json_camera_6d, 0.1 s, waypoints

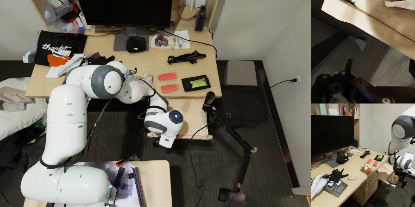R 50 239 1182, -12 52 84, 88 -33 33, 88. Camera 1080, 0 -45 -89
{"arm": {"position": [0.050, 0.239, 1.182], "rotation": [-0.454, -0.786, 0.420, 0.882, -0.332, 0.334], "gripper": 0.088}}

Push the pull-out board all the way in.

{"arm": {"position": [0.045, 0.190, 1.216], "rotation": [-0.635, -0.738, 0.228, 0.758, -0.537, 0.371], "gripper": 0.087}}
